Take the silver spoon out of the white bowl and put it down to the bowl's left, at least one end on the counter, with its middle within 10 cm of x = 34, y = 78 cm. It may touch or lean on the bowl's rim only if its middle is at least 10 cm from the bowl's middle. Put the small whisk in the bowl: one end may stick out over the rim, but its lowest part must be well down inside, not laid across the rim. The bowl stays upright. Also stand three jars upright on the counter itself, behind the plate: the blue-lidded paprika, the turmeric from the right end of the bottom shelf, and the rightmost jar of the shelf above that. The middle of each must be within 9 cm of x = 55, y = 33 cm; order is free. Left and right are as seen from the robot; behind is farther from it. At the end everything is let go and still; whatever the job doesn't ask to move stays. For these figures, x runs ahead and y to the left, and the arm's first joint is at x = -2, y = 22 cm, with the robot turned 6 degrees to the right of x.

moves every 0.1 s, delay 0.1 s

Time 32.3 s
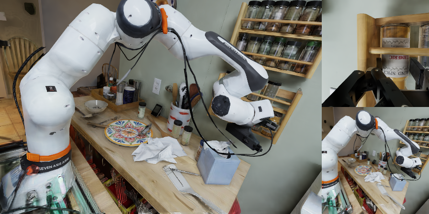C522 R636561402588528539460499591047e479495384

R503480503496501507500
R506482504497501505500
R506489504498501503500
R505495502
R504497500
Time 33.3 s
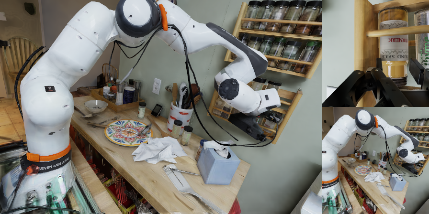C522 R637556403586535538460499592047e479494383

R502501500
R501503499
R501505499
R500505498
R500505499
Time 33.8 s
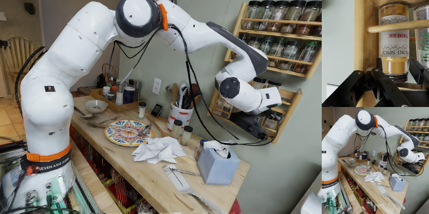C522 R637555403586534537460499592047e479494383

R500504499
R500502500
hold
hold
hold
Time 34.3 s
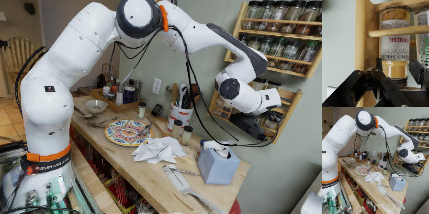C522 R637556403586535537460500592047e479494383

hold
R500499500500500499481
R500499500500500499481
R500499500500500500484
R500499500500500500484
R500499500500500500484
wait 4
R496499497501499498490
R493498493501498496490
R490498492502497495490
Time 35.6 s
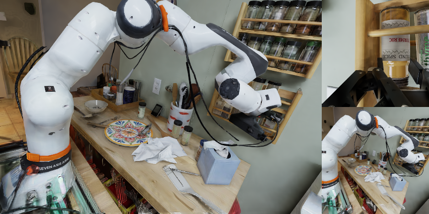C522 R637556403586535537461500592044e479494383

R487498491503495494490
R484499491503495493490
R481499490503495493490
R479499489503495493490
R477500487503495493490
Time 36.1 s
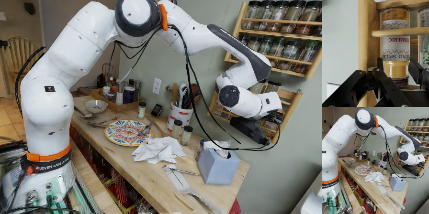C522 R637556402586528542456500590044e479493382

R476500486503495494490
R475500484503495495490
R476499483502495496490
R476498483501495497490
R476495481500494499490
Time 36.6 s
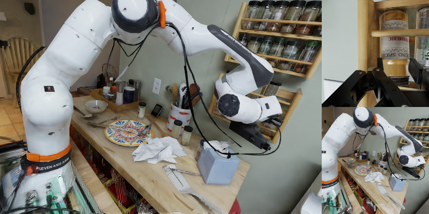C522 R634556401585522549450500587044e478491380

R475492479499493500490
R473486475499491502490
R471479470499490503490
R467470465500489505490
R464462461500489505490
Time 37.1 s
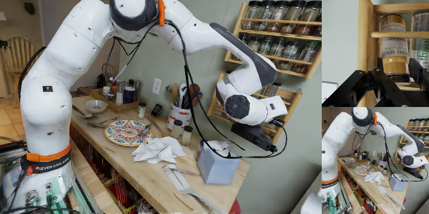C522 R632554398578527557441503580044e476489376

R457462461500489505490
R451467466499488506490
R452475473500489505490
R456479480501490505490
R465485492503492503490
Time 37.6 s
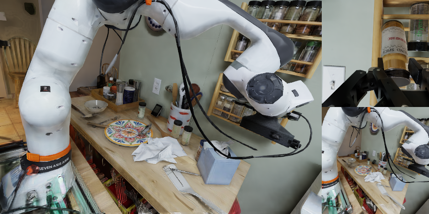C522 R622543384570535562432504574043e470482368

R473491500504494502490
R479495505504496501490
R482497507504496501490
R483497507504496501490
R484496507504496501490
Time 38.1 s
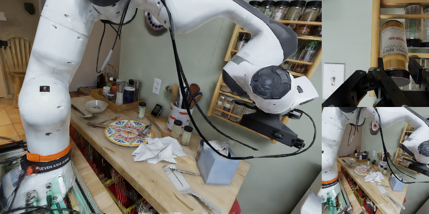C522 R619542383568536564431502572043e466479365

R486495505503497501490
R489495503502498500490
R494495501
R497498501
hold
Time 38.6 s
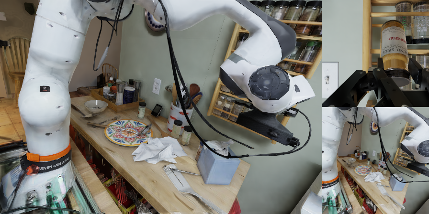C522 R615540384566534567429500570043e464478364

R502502501
R503503500
R503502499
R504502498
R504502498
R504502498
R504502498
R504502498
R490504505498497500490
R477506512497494501490
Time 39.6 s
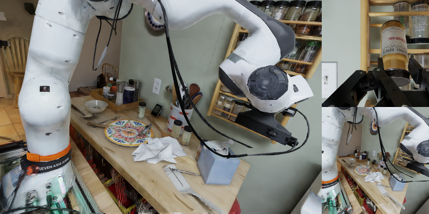C522 R615541385565535567428500570043e463477363

R452510525495487502490
R430511536495482502490
R411509544495478502490
R400507548495477502490
R394506549496476502490
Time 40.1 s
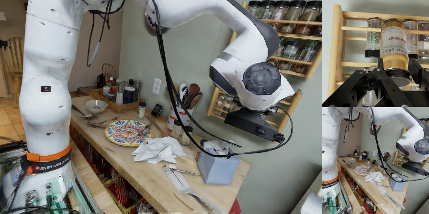C522 R597548396549545574416503554043e456474360

R391506549496475502490
R391508548496476502490
R393509548495477502490
R395510549495479503490
R398511550494481503490
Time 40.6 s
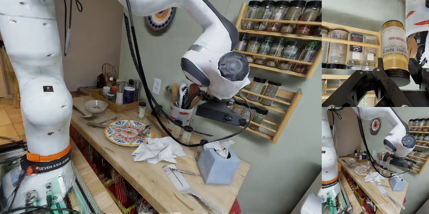C522 R562554414523554581403503525043e439470351

R401512551493484503490
R405513552492486503490
R408514553491489502490
R412515554491491502490
R415516555490495501490
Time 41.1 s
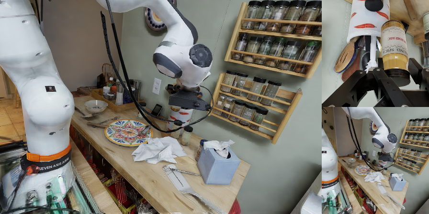C522 R529560435503563577400502503043e427469346

R418517556490497501490
R422518558489499500490
R426518560489501499490
R430518561489503499490
R433519561490504499490
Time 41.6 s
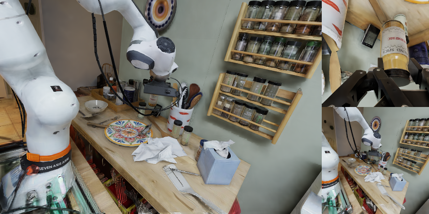C522 R499567459499574567400502496043e422470347

R442524556491504500490
R451529551491504500490
R467537540493504500490
R479541534495504500490
R491547524497504500490
